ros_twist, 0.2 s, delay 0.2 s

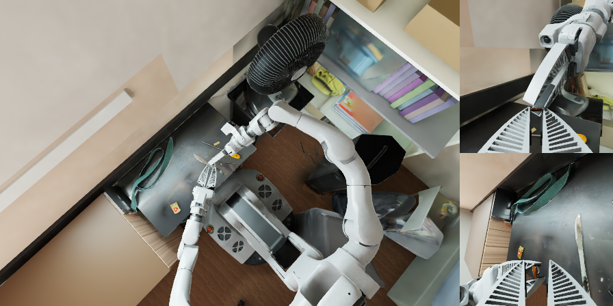R 625 -53 152, 19 79 -59, 15 -61 -78, 33. L 613 -31 139, 51 -85 -12, -86 -51 -5, 15. Camera 415 35 1300, 15 -15 -98, -70 -71 0

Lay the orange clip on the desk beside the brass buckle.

right_twist: {linear: {x: 0.000, y: 0.000, z: 0.000}, angular: {x: 0.00, y: 0.00, z: 0.00}}
right_gripper: {position: 0.034}
left_twist: {linear: {x: -0.024, y: 0.048, z: -0.023}, angular: {x: 0.00, y: 0.00, z: 0.00}}
left_gripper: {position: 0.012}
